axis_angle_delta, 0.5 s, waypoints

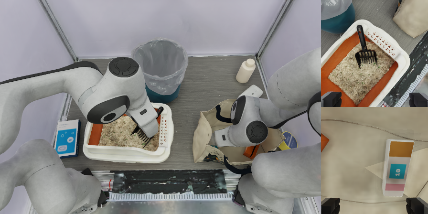R 209 -260 97, 30 5 -95, -15 99 0, 78. L 200 111 320, 2 1 -100, -80 -60 -2, 78. Camera -123 15 956, 50 2 -86, -1 -100 -3

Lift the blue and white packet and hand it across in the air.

right position: -2.4 1.1 -3.4; rotation: 0.17 0.96 0.22 7.7; gripper: 7.8
